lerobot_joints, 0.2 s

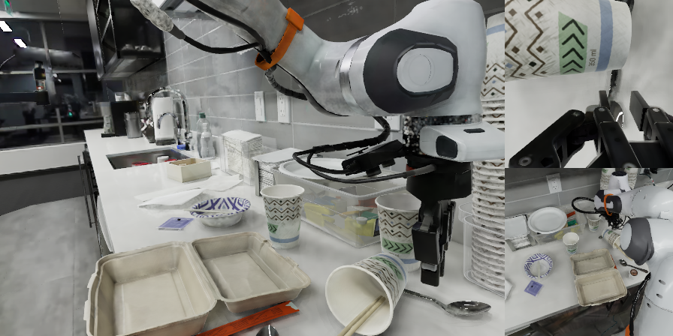R joints -45 41 18 -84 -15 123 56, 607 -381 49, -1 -1 -100, 99 16 -2, 28. Camera 151 -544 307, 63 75 -21, 75 -66 -7
{"j1.pos": -45.5, "j2.pos": 40.6, "j3.pos": 17.6, "j4.pos": -84.2, "j5.pos": -14.5, "j6.pos": 123.3, "j7.pos": 56.2, "grip.pos": 31}

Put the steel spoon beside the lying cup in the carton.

{"j1.pos": -45.7, "j2.pos": 40.5, "j3.pos": 17.6, "j4.pos": -84.3, "j5.pos": -13.4, "j6.pos": 123.7, "j7.pos": 54.6, "grip.pos": 32}
